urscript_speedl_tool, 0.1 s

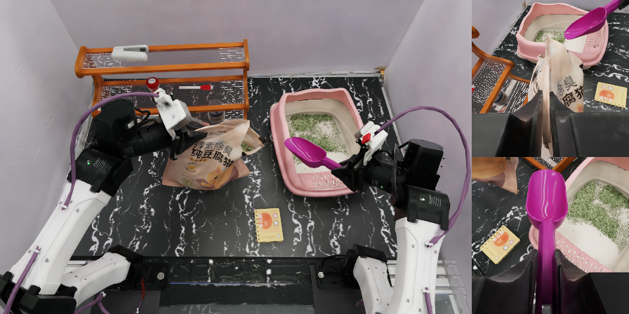R 246 682 374, -64 40 65, 71 0 70, 20. L -84 592 416, 88 19 44, 41 18 -90, 7. Camera 934, -1 86 51, 100 1 0

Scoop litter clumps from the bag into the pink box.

speedl(in_tool([0.000, 0.000, 0.000, 0.00, 0.00, 0.00]), a=5) # right
rq_move(255) # right
speedl(in_tool([-0.032, 0.026, 0.003, -0.02, -0.07, -0.07]), a=5) # left
rq_move(255) # left
